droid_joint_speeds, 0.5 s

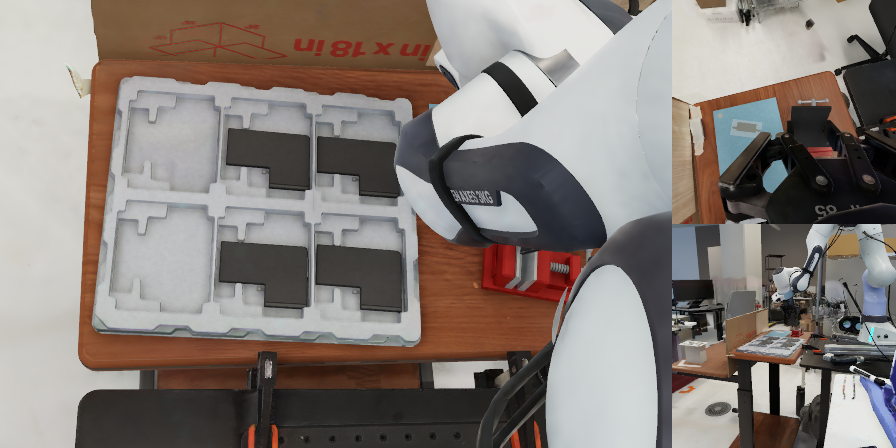R joints 11 16 -20 -132 -42 136 -49, 478 -179 127, -13 -53 -84, -96 27 -1, 43. Camera 148 200 851, 38 -19 -91, -9 -98 16

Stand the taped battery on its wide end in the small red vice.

[0.27, 0.21, 0.03, 0.09, -0.22, -0.47, 0.35, 0.96]
